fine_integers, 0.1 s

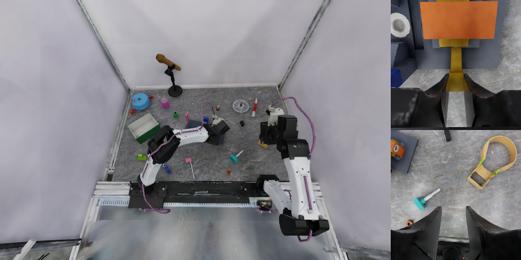R 212 -294 237, 71 6 -70, 9 -100 0, 37. L 286 -59 31, 49 -12 -86, -27 -96 -2, 18. Camera -173 0 971, 50 5 -87, 1 -100 -5
21238,-29407,23700,-28622,-1313,-12047,3711,28592,-5882,3134,29534,-4109,8029,1786

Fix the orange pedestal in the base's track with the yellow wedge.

21250,-29392,23711,-28617,-1323,-12050,3675,29978,-6312,3133,29377,-4022,8146,0
